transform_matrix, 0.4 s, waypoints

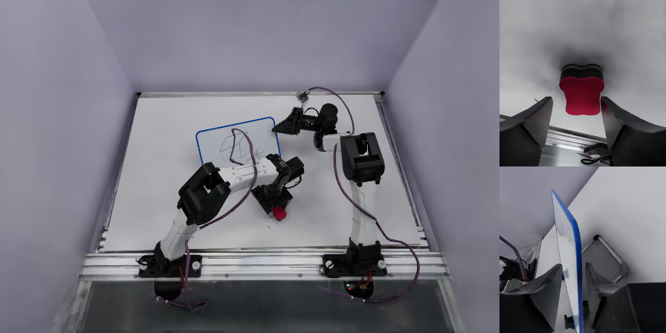R 477 -58 129, 16 99 3, 65 -8 -76, 28. L 189 -52 24, -2 3 -100, 55 -83 -4, 55. Camera -159 42 959, 49 0 -87, 0 -100 0
right matrix: 0.743 0.650 0.163 0.477 -0.143 -0.083 0.986 -0.058 0.654 -0.756 0.031 0.129; gripper: 0.028
left matrix: 0.834 0.552 -0.023 0.189 0.552 -0.833 0.027 -0.052 -0.005 -0.035 -0.999 0.024; gripper: 0.055

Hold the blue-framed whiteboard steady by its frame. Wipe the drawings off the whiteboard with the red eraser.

right matrix: 0.745 0.641 0.183 0.480 -0.155 -0.101 0.983 -0.058 0.648 -0.761 0.024 0.127
left matrix: 0.831 0.557 -0.012 0.195 0.557 -0.830 0.014 -0.056 -0.002 -0.018 -1.000 0.021
